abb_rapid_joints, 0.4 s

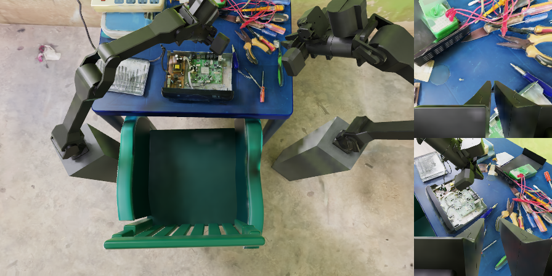R joints -1 70 74 -45 1 0, 228 -209 279, 50 57 -66, 75 -66 1, 17. L joints 4 137 126 -42 -10 -10, 374 -7 118, 49 -39 -78, -66 -75 -4, 3. Camera -176 10 897, 22 0 -98, -2 -100 -1
T_ROB_R: MoveAbsJ [-0.8,69.6,74.0,-45.2,0.7,0.2], vmax, fine, tool0;
T_ROB_R: g_MoveTo 16.7;
T_ROB_L: MoveAbsJ [3.5,136.9,126.1,-41.7,-10.5,-9.7], vmax, fine, tool0;
T_ROB_L: g_MoveTo 2.6;

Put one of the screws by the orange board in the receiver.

T_ROB_R: g_MoveTo 16.9;
T_ROB_L: MoveAbsJ [-6.4,138.5,116.7,-38.6,-10.1,-15.9], vmax, fine, tool0;
T_ROB_L: g_MoveTo 0.7;
